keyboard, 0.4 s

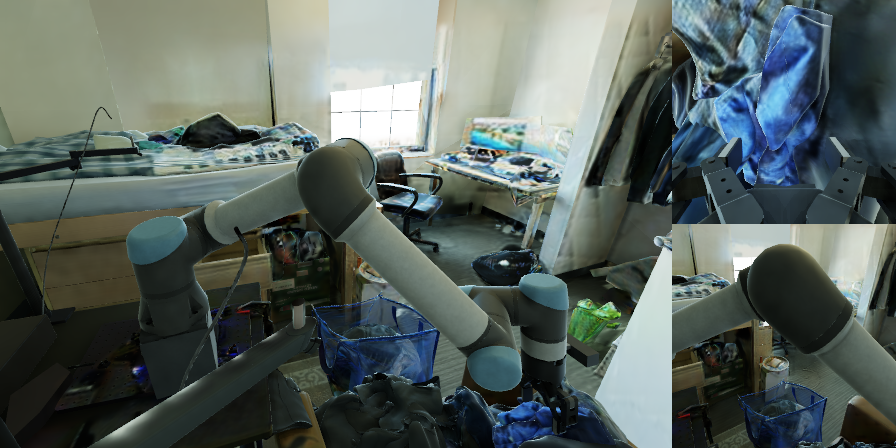R 431 616 447, 16 98 -14, 17 -17 -97, 73. Camera 1434, 0 39 92, 100 0 0

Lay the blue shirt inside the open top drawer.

> d2 f7 s1
